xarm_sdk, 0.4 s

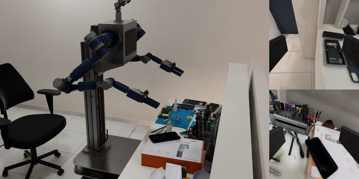R 443 -397 236, 93 1 -37, 13 -94 30, 86. L 452 371 211, 91 -3 -41, -2 -100 3, 86. Base. Camera 799 -1848 876, -30 89 -34, 95 32 0
right.set_servo_cartesian([442.6, -396.7, 236.0, 140.7, -61.5, 43.4])
right.set_gripper_position(850)
left.set_servo_cartesian([452.3, 371.4, 210.6, 175.2, -65.7, 3.1])
left.set_gripper_position(850)
base.move(0.0, 0.0, 0.0)

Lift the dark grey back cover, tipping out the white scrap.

right.set_servo_cartesian([442.7, -396.9, 236.3, 140.6, -61.5, 43.4])
left.set_servo_cartesian([465.8, 244.3, 126.6, 160.3, -49.6, 11.3])
